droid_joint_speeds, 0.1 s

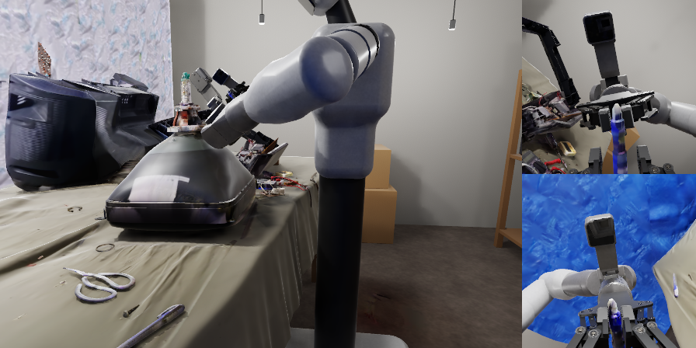R joints 22 71 -42 -126 110 19 28, 314 -19 371, 19 98 7, 64 -6 -76, 11. L joints -51 71 79 -122 -107 4 -40, 293 -1 348, 9 -98 19, -72 7 69, 31. Camera 102 1006 359, 12 -97 -21, -99 -12 0

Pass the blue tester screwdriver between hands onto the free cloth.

[0.00, 0.00, 0.00, 0.00, 0.00, 0.00, 0.00, 1.00, 0.00, 0.00, 0.00, 0.00, 0.00, 0.00, 0.00, 1.00]
